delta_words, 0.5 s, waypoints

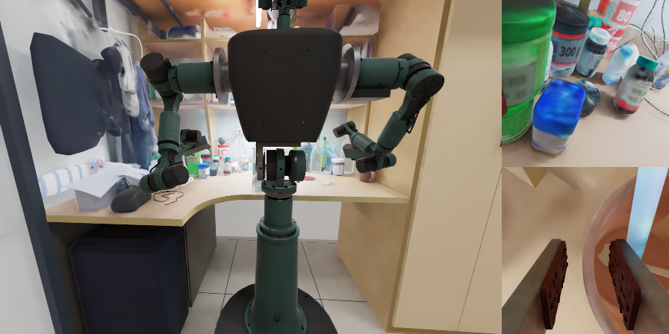R 655 224 1095, 45 85 27, 52 0 -85, 22. L -282 131 1071, 8 36 93, 94 -33 5, 86. Camera 304, 0 20 98, 100 0 0

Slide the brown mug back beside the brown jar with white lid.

R right 1 down 1 near 1 tipaway 0 close 22 L left 1 down 2 tipaway 0
